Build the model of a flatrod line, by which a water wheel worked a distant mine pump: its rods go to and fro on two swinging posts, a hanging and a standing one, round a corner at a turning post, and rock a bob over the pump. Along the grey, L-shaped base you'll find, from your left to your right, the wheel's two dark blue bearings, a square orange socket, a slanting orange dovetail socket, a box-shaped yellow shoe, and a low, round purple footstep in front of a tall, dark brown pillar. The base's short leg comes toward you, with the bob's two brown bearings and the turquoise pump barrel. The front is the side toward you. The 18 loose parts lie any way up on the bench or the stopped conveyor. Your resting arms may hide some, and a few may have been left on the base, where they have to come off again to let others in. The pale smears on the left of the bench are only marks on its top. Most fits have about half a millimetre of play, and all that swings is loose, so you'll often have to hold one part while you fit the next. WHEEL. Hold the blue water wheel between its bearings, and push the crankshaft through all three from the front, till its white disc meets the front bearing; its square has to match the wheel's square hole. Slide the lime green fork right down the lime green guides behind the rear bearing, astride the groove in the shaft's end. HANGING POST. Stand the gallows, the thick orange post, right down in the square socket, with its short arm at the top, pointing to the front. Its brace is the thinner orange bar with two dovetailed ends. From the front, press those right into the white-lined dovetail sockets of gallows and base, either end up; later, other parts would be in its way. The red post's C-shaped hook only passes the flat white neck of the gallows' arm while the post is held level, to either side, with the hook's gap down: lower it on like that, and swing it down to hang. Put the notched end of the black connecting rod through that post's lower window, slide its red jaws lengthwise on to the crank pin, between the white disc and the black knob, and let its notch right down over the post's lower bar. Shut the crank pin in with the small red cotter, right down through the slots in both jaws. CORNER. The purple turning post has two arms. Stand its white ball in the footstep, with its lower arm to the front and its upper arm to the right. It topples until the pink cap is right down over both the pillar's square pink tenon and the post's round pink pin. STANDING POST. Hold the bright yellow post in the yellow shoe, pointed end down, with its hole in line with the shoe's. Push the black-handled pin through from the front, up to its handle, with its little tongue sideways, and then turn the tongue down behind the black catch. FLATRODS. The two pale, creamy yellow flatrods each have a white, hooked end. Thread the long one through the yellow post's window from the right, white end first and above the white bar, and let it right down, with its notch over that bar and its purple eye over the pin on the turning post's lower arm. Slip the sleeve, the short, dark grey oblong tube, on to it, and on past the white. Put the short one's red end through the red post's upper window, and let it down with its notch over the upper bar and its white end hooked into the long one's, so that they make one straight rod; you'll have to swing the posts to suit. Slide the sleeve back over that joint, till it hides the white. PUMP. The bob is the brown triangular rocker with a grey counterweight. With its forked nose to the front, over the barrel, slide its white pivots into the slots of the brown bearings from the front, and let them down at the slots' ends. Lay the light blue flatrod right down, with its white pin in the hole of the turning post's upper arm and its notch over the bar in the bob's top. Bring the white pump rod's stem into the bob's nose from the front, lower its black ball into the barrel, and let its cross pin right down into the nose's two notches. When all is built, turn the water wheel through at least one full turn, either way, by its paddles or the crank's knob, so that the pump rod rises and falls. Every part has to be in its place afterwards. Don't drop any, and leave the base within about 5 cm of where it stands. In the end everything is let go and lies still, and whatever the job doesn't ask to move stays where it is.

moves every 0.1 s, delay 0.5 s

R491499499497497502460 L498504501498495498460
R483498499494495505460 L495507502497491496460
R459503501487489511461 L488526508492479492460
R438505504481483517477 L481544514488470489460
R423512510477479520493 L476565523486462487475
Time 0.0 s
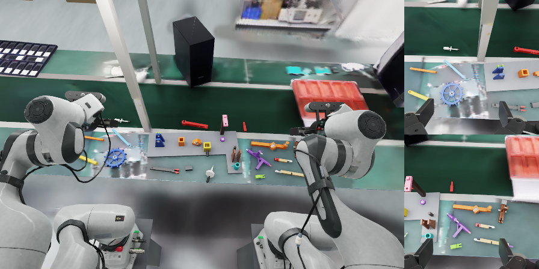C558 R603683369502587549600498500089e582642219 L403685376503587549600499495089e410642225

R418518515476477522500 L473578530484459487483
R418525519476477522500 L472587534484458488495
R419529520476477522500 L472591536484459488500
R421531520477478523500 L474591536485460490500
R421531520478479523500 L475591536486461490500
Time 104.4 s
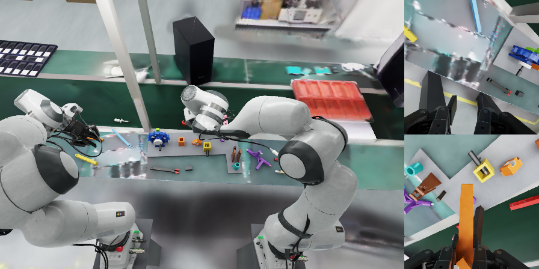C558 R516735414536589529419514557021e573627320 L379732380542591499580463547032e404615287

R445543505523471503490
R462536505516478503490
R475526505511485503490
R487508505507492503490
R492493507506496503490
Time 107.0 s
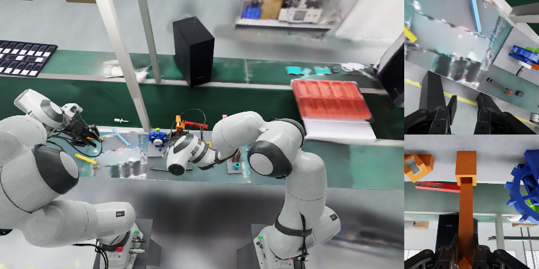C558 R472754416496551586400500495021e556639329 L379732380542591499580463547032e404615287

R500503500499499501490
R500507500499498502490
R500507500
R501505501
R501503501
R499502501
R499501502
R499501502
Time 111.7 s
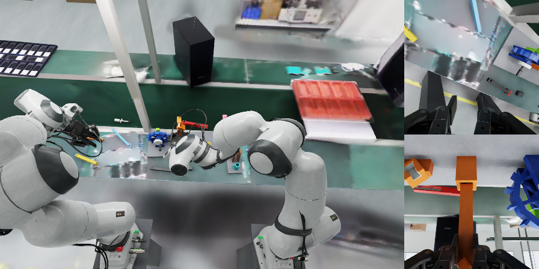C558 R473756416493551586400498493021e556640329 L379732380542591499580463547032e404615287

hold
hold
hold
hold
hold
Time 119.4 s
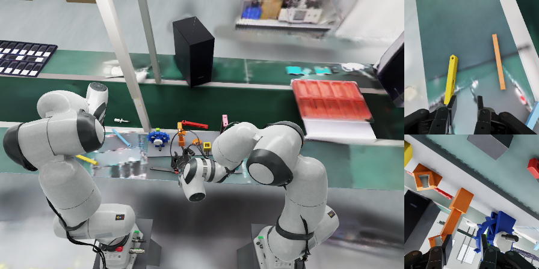C558 R472766390470545584423541451043e553636322 L353760408459590490528523593032e405626325

R493492502505497499500 L500504510505500500500
R493492503504497499500 L504498506504501499500
R493492503504498499500 L506496504503501499500
R494493503504498499500 L505497502
R495494502 L505498501
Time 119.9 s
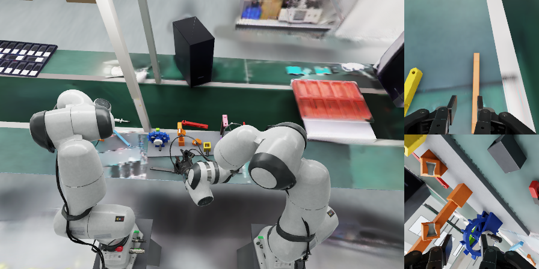C558 R472765386462542582439555443043e553633319 L341780419450587505517504598032e404638343

R496497501 L504498500
R498500501 L504498498
L503499497
R500502502 L503499496
R500502501 L503499496
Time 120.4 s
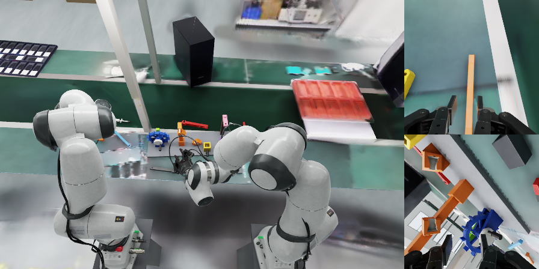C558 R471763386461540583440557444043e553633319 L341780422450586507517502599032e405640345

L502498496
L501497497
L501497498
L500497499
hold
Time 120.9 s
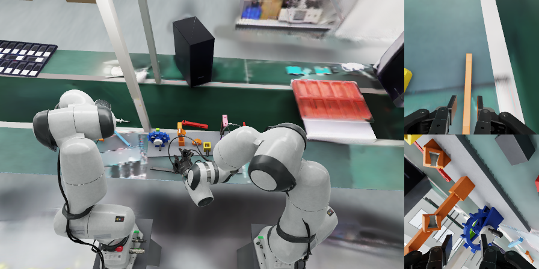C558 R470762386461539583441558444043e553633318 L341781422450586509518500598032e405640344

hold
hold
hold
hold
L497508502
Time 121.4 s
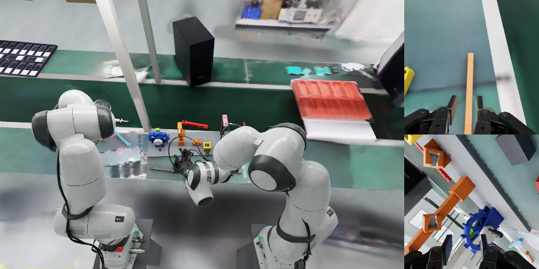C558 R470762386461539583441558444043e553633318 L342780421451587509517500598032e405639344

L493515503500499500500
L487527505
L481538507
L480540509
L479539512
L484529513
L489520513
L492512512
L494508511
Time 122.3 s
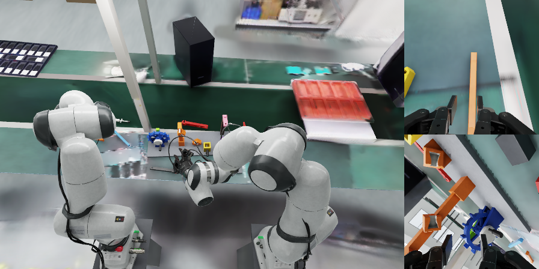C558 R470762386461539583441558444043e553633318 L340783420451587508517500599032e404641345

L495508510
L495508509
L495509507
L497509505
L499507503500499499468
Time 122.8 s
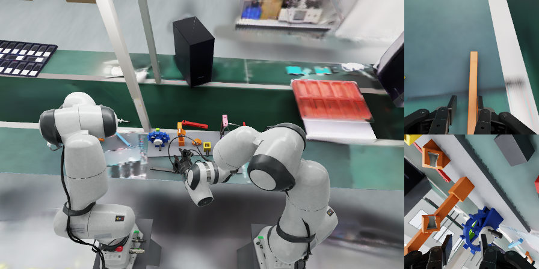C558 R470763386461539583441558444043e553633319 L337790421451587508517501599032e403647350

L501504502500499499468
L502500501500499499468
L502498500500499500484
L502498498499500500488
L501498498499500500488
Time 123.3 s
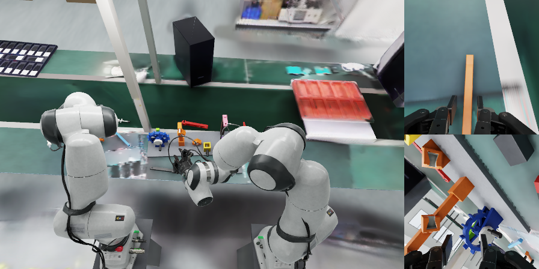C558 R470763386461539583441558444043e553633319 L335792423450586509517500599032e402649351

L501497498499500500488
L501497498
L501498497
L501498497
L501498497
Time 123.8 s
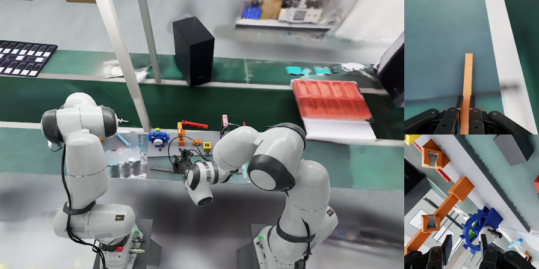C558 R470763386461540583441558444043e553633319 L335793424451587509516499599012e402650352

L501497497
L501497498
L501497498
L500497499
L500498499
L500498498
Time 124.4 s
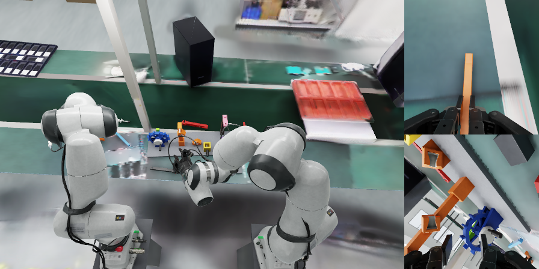C558 R470763386461540583441558444043e553633319 L335793424451587508516500599012e402650352

L500499498
L500500498
hold
hold
hold
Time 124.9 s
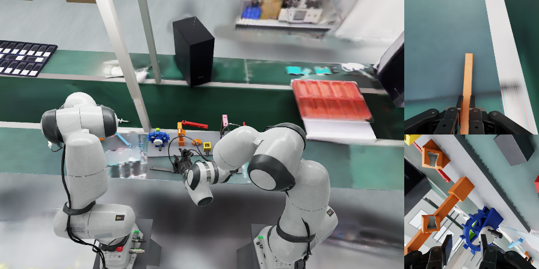C558 R470763386461540583441558444043e553633319 L335792424451587508516500599012e402650352

hold
hold
L500489500
L500478500
L510460498
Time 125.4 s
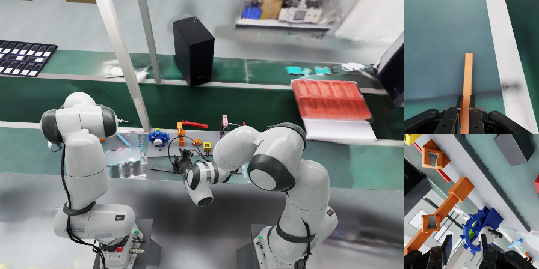C558 R470763386461540583441558444043e553633319 L336792423451587508516500599012e402649351

L520446496
L532437493
L540433491
L545433488
L546436487
L546439486
L546441486
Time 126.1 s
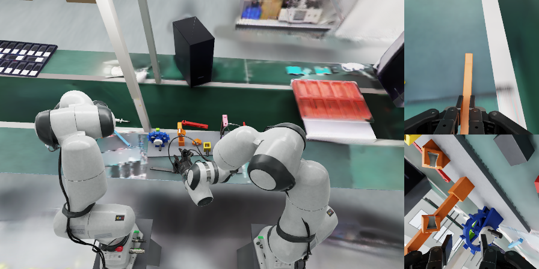C558 R470763386461540583441558444043e553633319 L337782424451587508516500599012e403642346

L547443487
L548444487
L549445487
L550446487
L551448487
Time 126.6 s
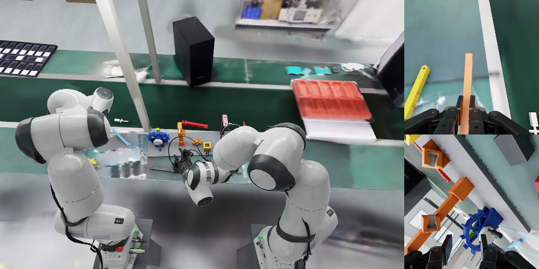C558 R470763386461540583441558444043e553633319 L352757421451587508516500599012e408627328

L552449487
L553452487
L555454488503498501490
L556457488503498501490
L558459488503497501490
